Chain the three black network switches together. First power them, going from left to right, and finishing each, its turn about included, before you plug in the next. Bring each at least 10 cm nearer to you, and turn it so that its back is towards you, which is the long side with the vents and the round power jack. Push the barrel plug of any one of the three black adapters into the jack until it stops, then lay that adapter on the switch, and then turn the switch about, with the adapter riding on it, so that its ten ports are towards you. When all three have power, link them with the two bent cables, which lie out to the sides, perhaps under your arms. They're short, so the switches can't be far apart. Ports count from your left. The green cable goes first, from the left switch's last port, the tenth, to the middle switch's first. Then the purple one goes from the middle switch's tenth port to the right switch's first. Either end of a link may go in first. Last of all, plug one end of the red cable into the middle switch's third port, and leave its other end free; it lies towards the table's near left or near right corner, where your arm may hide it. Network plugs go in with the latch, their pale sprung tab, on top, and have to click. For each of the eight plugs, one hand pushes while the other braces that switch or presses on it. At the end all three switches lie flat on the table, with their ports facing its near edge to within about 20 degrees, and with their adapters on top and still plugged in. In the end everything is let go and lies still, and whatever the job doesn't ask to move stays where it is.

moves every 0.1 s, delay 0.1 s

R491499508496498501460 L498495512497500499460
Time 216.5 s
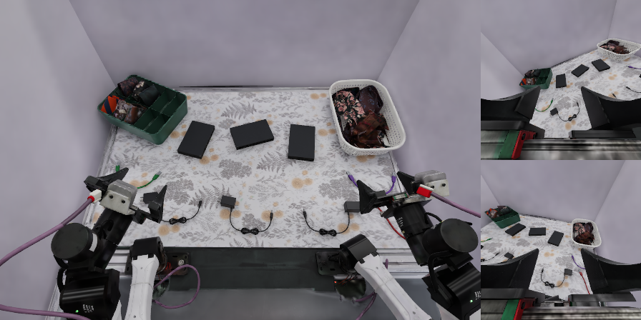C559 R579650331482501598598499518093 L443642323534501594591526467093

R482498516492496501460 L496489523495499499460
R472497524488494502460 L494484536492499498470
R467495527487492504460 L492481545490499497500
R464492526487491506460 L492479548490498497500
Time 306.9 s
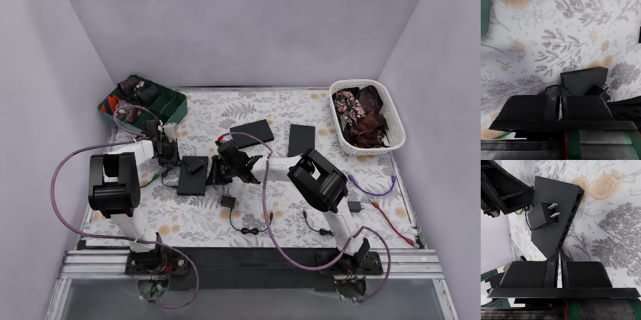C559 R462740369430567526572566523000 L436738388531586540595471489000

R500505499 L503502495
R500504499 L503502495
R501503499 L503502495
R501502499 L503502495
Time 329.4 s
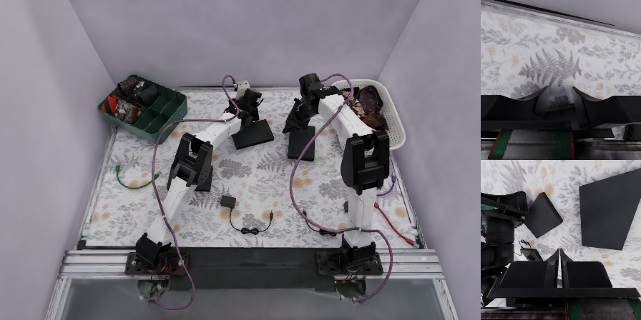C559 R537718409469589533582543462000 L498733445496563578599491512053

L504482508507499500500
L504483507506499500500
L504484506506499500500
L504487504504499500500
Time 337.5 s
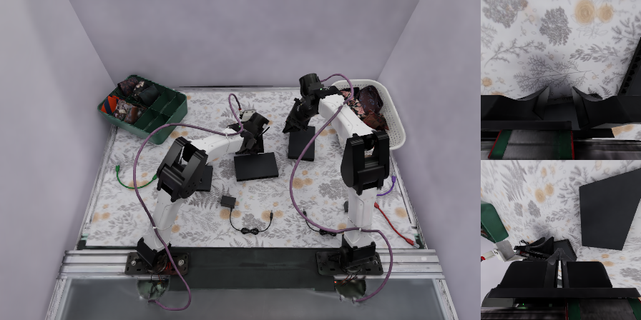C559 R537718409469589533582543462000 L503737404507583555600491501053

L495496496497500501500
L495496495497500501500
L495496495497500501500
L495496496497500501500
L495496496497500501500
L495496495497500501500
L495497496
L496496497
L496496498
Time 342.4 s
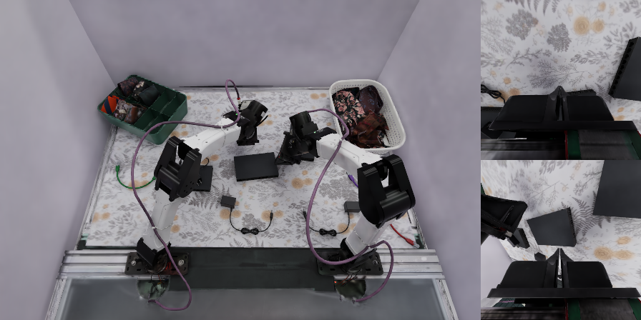C559 R526725381460584537586549483000 L501726406506585552600494499000

R483517472513492500500 L499497498493515501500
R485513478511493500500 L500500498493513501500
R484515486511494501500 L500503497492517502500
R486519492512495501500 L502503497491521502500
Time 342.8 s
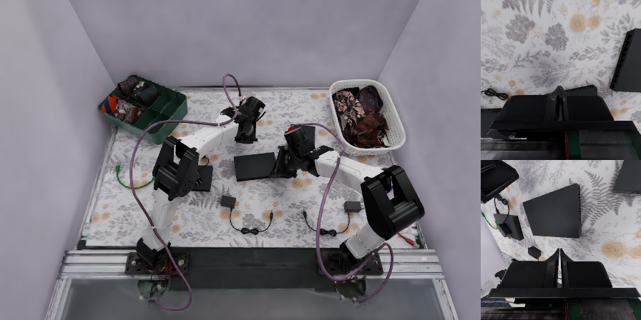C559 R522730370456581539587550494000 L500724406510587549599495488000

R490519495510497501500 L502505497492518501500
R493519499507498500500 L501511496491521501500
R494513508507499501500 L500517494490523502500
R496514513506501501500 L501517494490527502500
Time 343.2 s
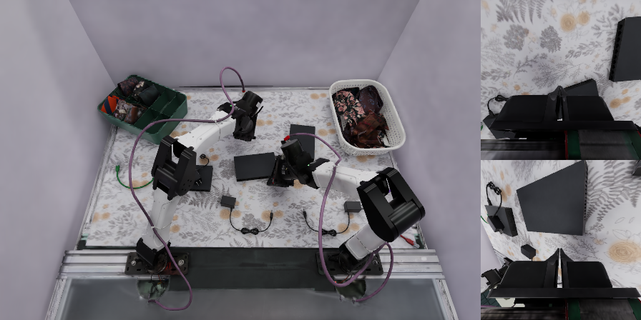C559 R520736368455578542586551499000 L500721406518588544596495472000

R498523509504500500500 L502517495490529501500
R500523506 L503520495490531501500
R501519504 L503522493490531500500
R500512504 L503523492490532499500
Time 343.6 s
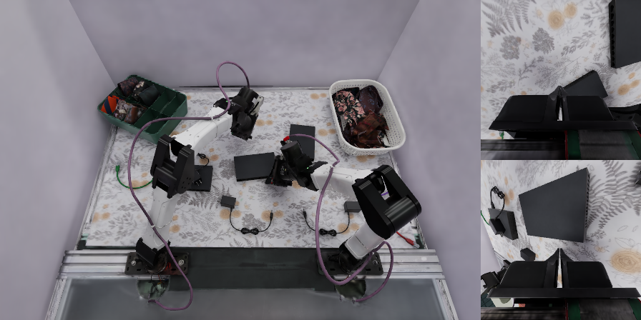C559 R519739369454577544586552500000 L500720407526589536586495449000

R500509504 L503522491491532498500
R501511503 L504521492492532497500
R502511502 L504520492493532496500
R502511501 L505520491494532495500
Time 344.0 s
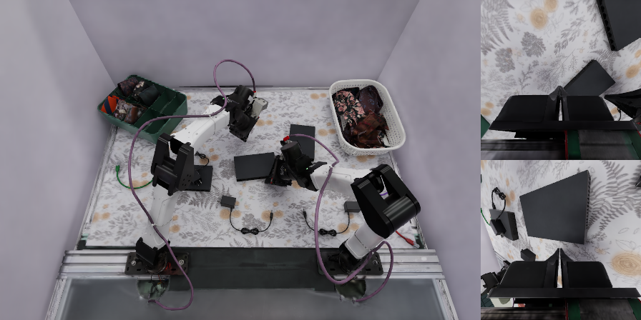C559 R519739370453576545585552501000 L500721406535590525570493429000

R502508500 L505520491494532494500
R501504500 L505519491495532493500
L505519492496532492500
L505519491496531490500
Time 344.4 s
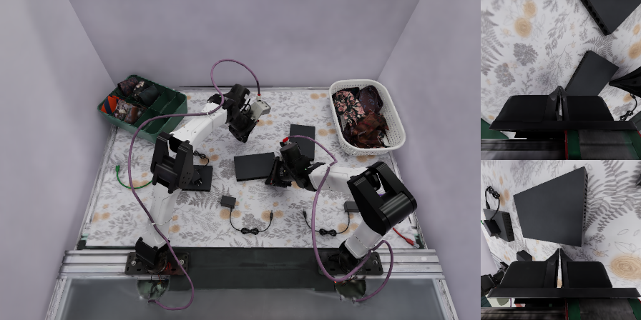C559 R519741370454577545586551501000 L501722405544588516548492413000

L506519491497531489500
L506518491497530488500
L507518490498530488500
L507523489497526489500
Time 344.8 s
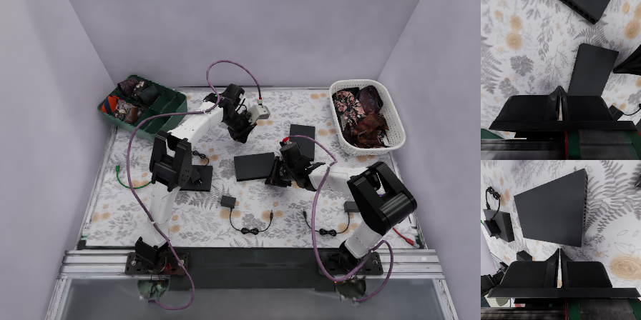C559 R519741371455577545586551501000 L501724405553585506524492403000

L507527488497522490500
L507530489495515491500
L506533488493510493500
L505532490493506495500
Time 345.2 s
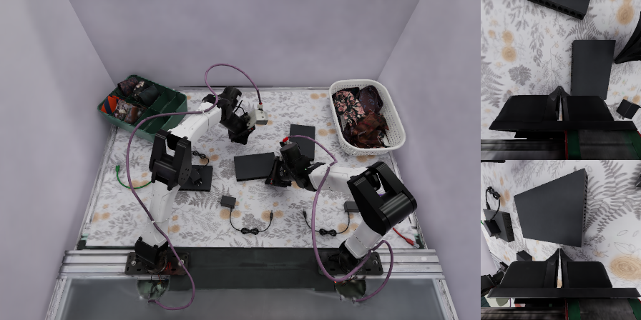C559 R519741371455577545586551501000 L502726404557582500509494401000

L505528492493504495500
L504528493493503496500
L504527492492503496500
L504528492492503496500
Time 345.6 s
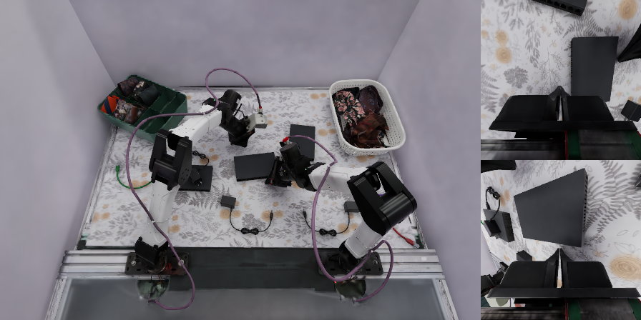C559 R519741371455577545586551501000 L502729404558582500507495400000

L504529491492503496500
L504529490491503496500
L503526491491502496500
L504523491491502496500
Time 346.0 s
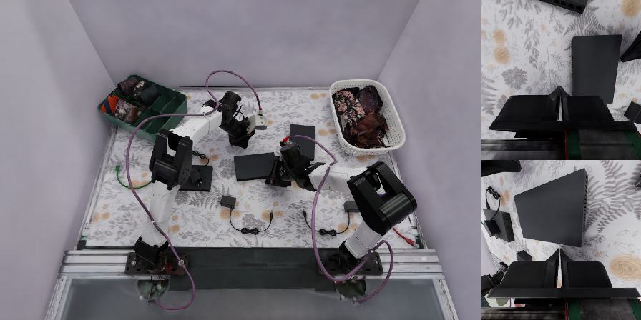C559 R519741371455577545586551501000 L502731404558581500507496400000

L503521491491502497500
L503521490491502497500
L503521490491502497500
L502519491492502497500
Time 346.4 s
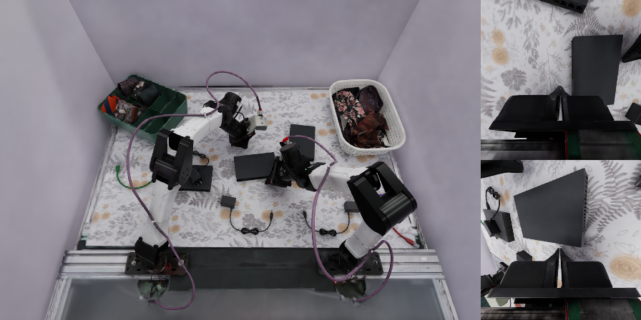C559 R519741371455577545586551501000 L502733403559581498506493400000

L502512493494502497500
L501503495497501498500
L501497497
L501498497
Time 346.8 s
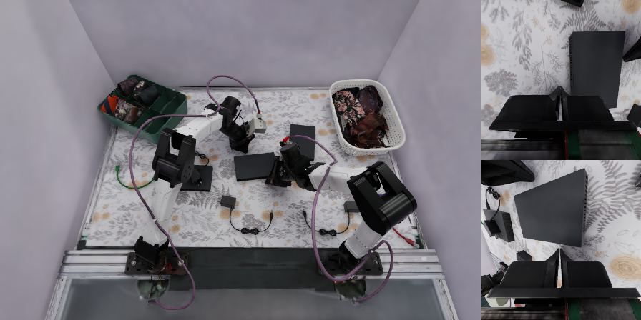C559 R519741371455577545586551501000 L503737402561579494505488401000

L500498498
L500498498
L500498499
hold
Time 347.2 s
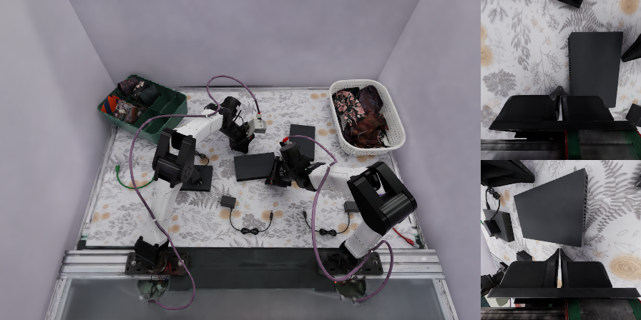C559 R519741371455577545586551501000 L503737402561579493505488401000

hold
L501498500
hold
L500498501
L500498501
L499498501
L500498501
L499498501
L500498502
L500498502
R500501509501502500500 L502498492498501500500
R500503518503502499500 L504499481496501499500
R499502524505503500500 L506500476495502499500
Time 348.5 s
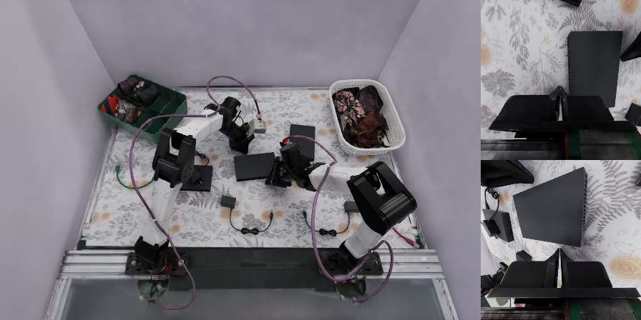C559 R520742370455578544587550500000 L502737401561579493505487401000

R497497529507502500500 L507501472494502499500
R501499523504501499500 L504500477495502498500
R505501517502500499500 L498500481496501498500
R510501515500500498500 L491500482497500498500
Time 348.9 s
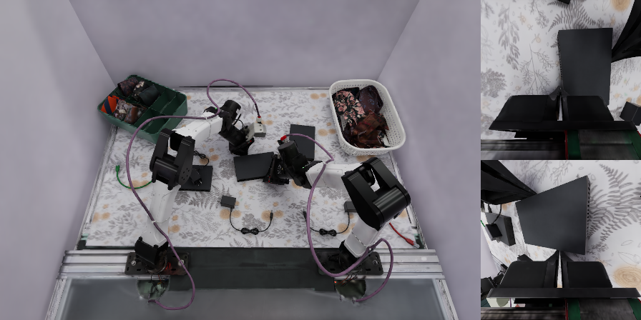C559 R518742374453576546585552501000 L502737397561579492504487401000

R512501516500499498500 L485500482497500498500
R514501519499499497500 L482500479497500499500
R515501522500500496500 L483500477497500499500
R515501525500500496500 L486500475
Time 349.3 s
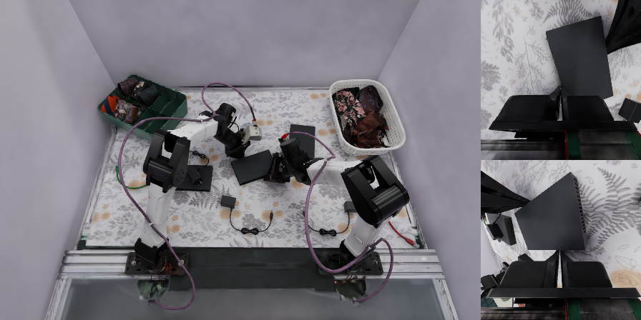C559 R519742376452577542585553501000 L497737393561579493505488401000

R513501525500500496500 L488500475498500499500
R511501526499499497500 L491500475500500500500
R510501526499499497500 L494500474
R507501527499498497500 L498500474501500500500
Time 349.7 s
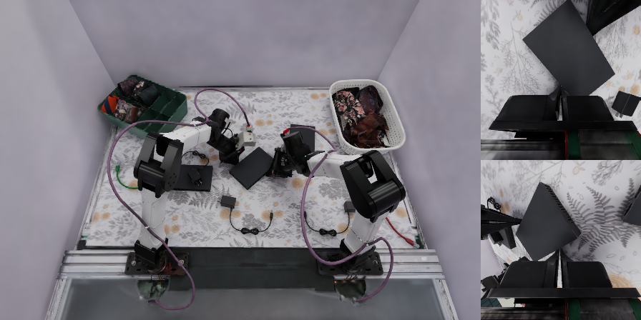C559 R521742380452578540585552499000 L492737387561579494505489401000

R505501527498498497500 L502500474502500500500
R502501527498498497500 L506500475
R500502526497498498500 L508500475502500499500
R497502524497498498500 L511499478503500499500
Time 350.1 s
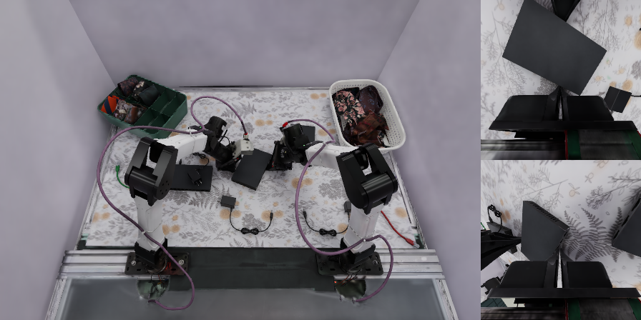C559 R521743387453580536586551498000 L491737379560580496505491401000

R496503523497498498500 L511500481503499499500
R497503517498498498500 L511499487
R497504513498498498500 L512500491
R497505510498498498500 L512500494502499499500
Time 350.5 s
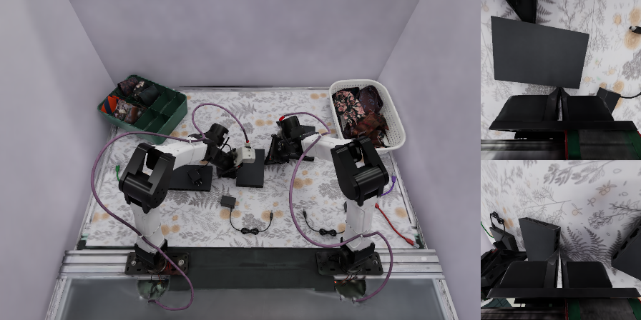C559 R519743392452581534586551498000 L492737374559581498505493400000

R497506511498499498500 L512501493
R497506512 L512501492
R499503510 L511501495
R500500508501500499500 L510500499500500497500
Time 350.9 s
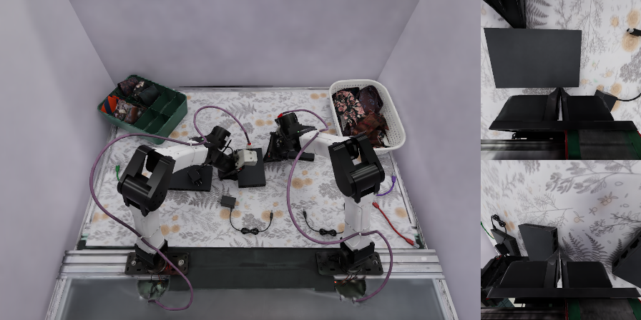C559 R518743395452582532586551498000 L493737372559581499506495400000

R501498507502500499500 L509500502500500497500
R501498507 L509500502500500497500
R501498507 L509500501
R501498507 L509500502500500497500
R501498507 L509500502500500497500
R501498507 L509500502500500497500
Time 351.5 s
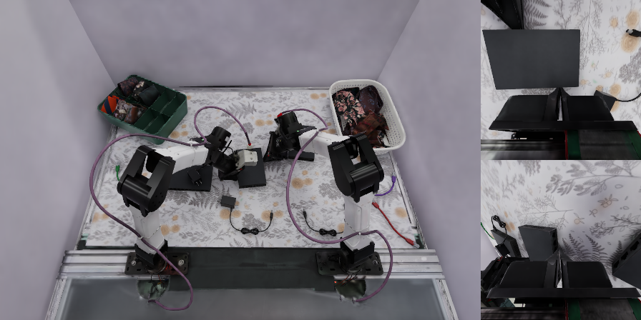C559 R518743395452582532586551497000 L493737372559581499506494400000

R500498507 L509500502
R500498506 L508500501
R500498504 L507500501
R500498502 L505501500
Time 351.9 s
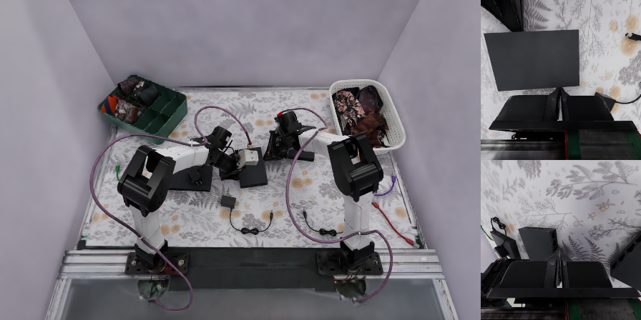C559 R518743396454582534587550498000 L494737372560580500507495400000

L503501500
hold
R498499499
R498499499
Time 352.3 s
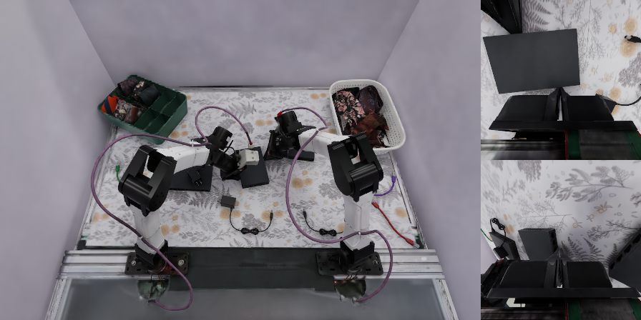C559 R519743397454582534587549498000 L495737372561579500506495400000

R498499499
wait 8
R503501497495497501500 L496501512504499501500
R508504495489493501500 L492502524507499502500
R498503491489492503500 L499502520507499501500
R487502485491491504500 L504502514507500499500
R481502484492492503500 L505500504508499499500
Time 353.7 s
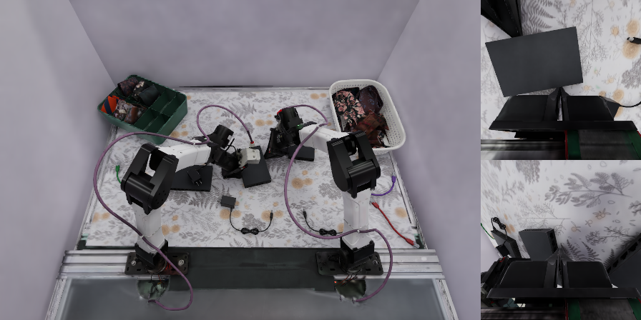C559 R519743398451582528586552498000 L497737374562579500505496400000

R478502489491492502500 L505497500510497499500
R471502490489492503500 L508497496511497499500
R468503489488491503500 L509497492511497500500
R467503484487492503500 L510497492509496501500
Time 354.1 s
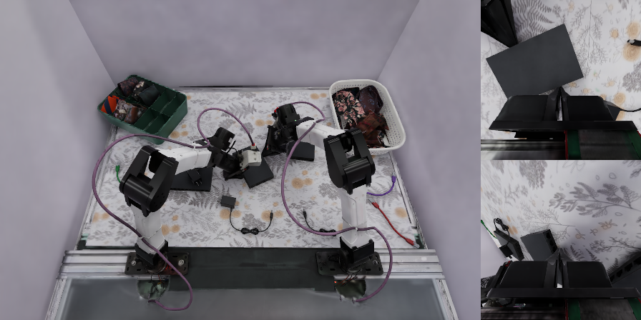C559 R514743401449583524585553500000 L500737372563577503503501400000

R469504482486493502500 L507497495509494501500
R471504480486494501500 L506498499508492502500
R473504479485494501500 L505499502508492502500
R474504478486495500500 L506499506507491503500
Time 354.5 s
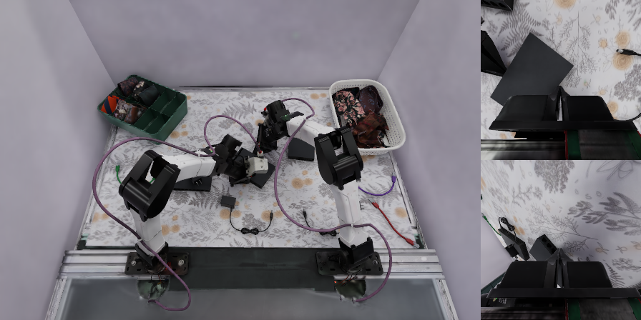C559 R506743401446583516584555501000 L505737368564577506503505400000

R476505478487496500500 L508499510507491503500
R477505477488497499500 L508501511505491503500
R477505478489497499500 L508501512505491503500
R477504478490498499500 L510501514504491504500
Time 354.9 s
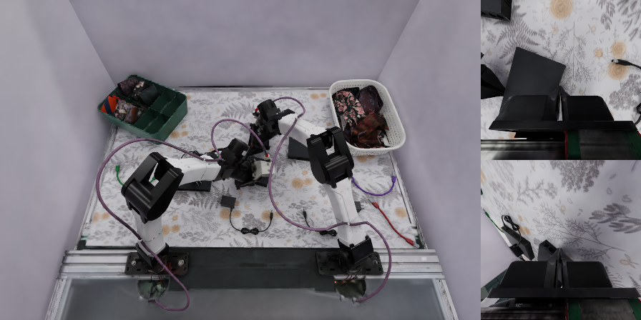C559 R498743400444582509583556501000 L510737366563577508504507400000

R478504479490498498500 L511501513503492504500
R487503482492499498500 L503501510503493504500
R495503488494500497500 L493500506502493504500
R503502495496501497500 L486499500501493504500
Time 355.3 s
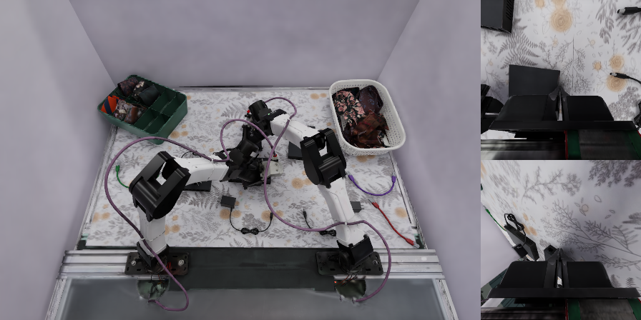C559 R492744397443582505582557501000 L515737366563577509505507400000

R505501501498502497500 L485499497500494504500
R505500505499502497500 L485499493500494504500
R505500508500502497500 L485499491499495504500
R505500509500502497500 L485498489499495504500
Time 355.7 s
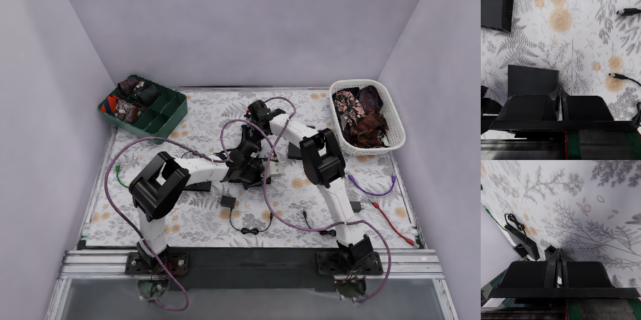C559 R492743398443582505582557501000 L515737365563578508505506400000

R506501506500502497500 L485498493499495504500
R506501503500502497500 L486498499500495504500
R507500500 L487498504502495503500
R506498500500501498500 L488497507502495502500
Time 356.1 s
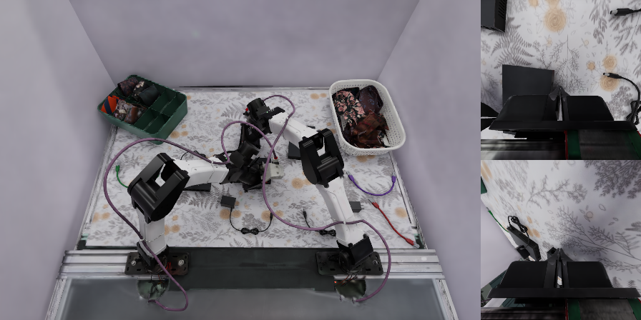C559 R491743399443582506582557501000 L515737363562578507505505400000

R506499500 L488497507502495502500
R506499500 L488497507502495503500
R506499500 L488497507502495503500
R506499500 L488497507502495502500
R506499500 L488497507502495502500
R506499500 L488497507502495503500
R506499500 L490497505502496502500
R505499500 L490497504502496502500
R504498500 L492498503501497501500
R502498500 L494500502
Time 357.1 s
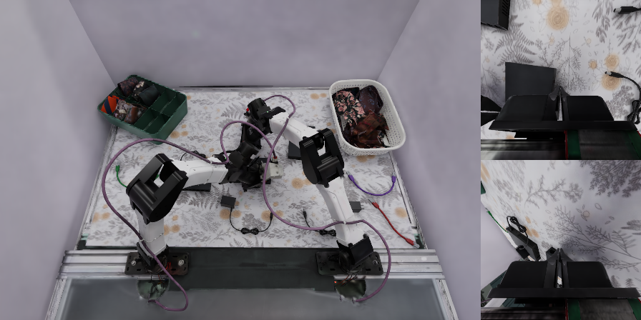C559 R492743400444583506583556500000 L513736364561578511507508401000

R501498499 L497502501
R500497500 L499503499
R500497500 L500502498
R499495501 L500502498
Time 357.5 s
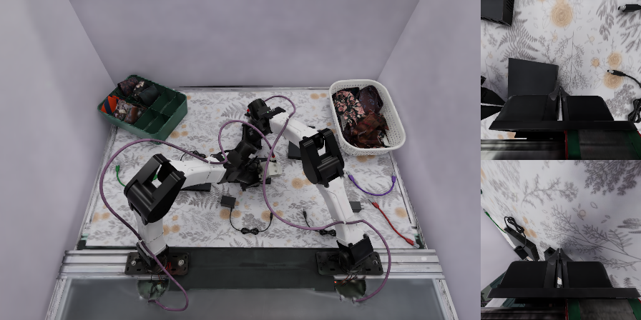C559 R493744399445583506583555500000 L512736364560579511509508401000

R499495501
R499495501
R499495501
R499495501
R499496501
R499496501
R499498500
hold
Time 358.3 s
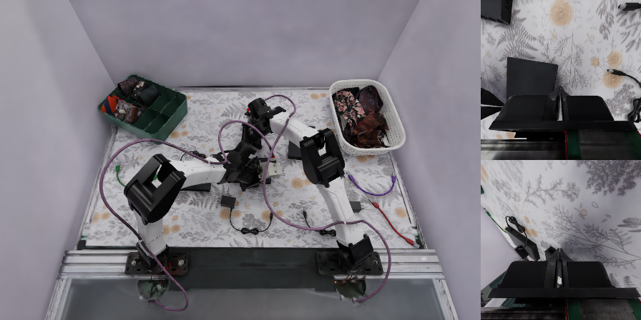C559 R493743399445583506583555500000 L512736364560579511509508401000

hold
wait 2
R500501500500500500530 L497497498
R500500500500500500530 L492493496
R500500500500500500526 L485486493
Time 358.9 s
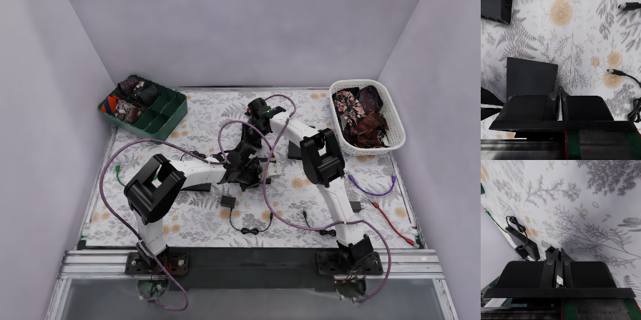C559 R492742399444582506583556501028 L512736364560579511509507401000

R501503500 L480478491
R504500502 L483467494
R508495504 L487462495
R513487508 L479468501496498499500
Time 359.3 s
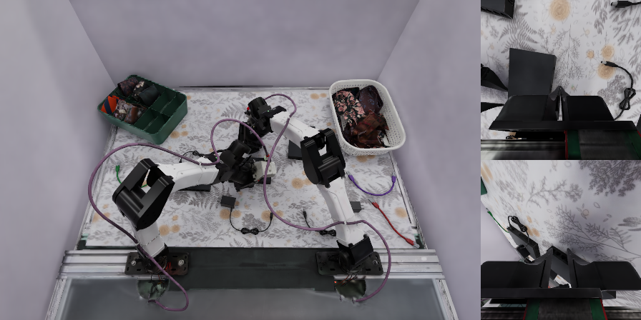C559 R493741400444583507583556501030 L506729362561579512510507401000

R518479511 L469473507491494498500
R514479512 L473480510492494497500
R509475507 L470483511490493496500
R504472499 L471485508489493495500
